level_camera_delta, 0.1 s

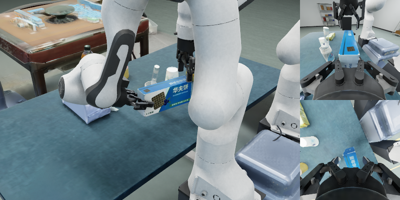R 132 561 1114, -2 100 0, 26 1 -97, 85. L -15 622 1023, 78 42 46, 50 0 -86, 44. Camera 758, 0 52 86, 100 0 0

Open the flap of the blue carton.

R500533496499500500501 L500500500500500500460
